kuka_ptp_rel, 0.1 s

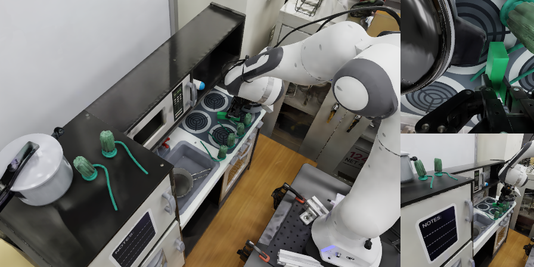R joints -18 14 -6 -134 45 156 -86, 525 -211 31, 33 13 -93, -37 93 0, 15. Camera 215 506 964, 31 -50 -81, -85 -53 0

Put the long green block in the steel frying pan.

PTP_REL {A1 0.65, A2 -2.70, A3 -0.39, A4 -0.92, A5 -2.97, A6 -1.04, A7 3.61}
GRIP(0.0)
